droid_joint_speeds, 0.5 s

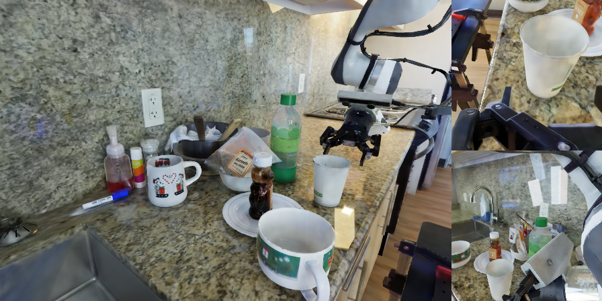R joints -28 40 -25 -104 42 82 12, 383 -238 89, -4 86 -52, 100 6 2, 88. Camera 206 437 338, 62 -71 -33, -76 -65 -1

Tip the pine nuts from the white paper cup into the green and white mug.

[0.00, 0.01, 0.01, 0.01, 0.00, 0.00, 0.00, 0.00]
